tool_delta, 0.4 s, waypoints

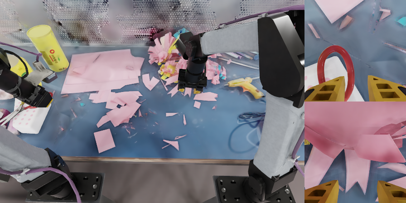R 143 525 444, 3 99 14, 98 0 -19, 38. L -388 479 360, 12 96 25, 89 1 -46, 22. Camera 546, -1 81 59, 100 1 0

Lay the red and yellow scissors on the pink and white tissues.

R495502509500499500499 L508509454498499499501
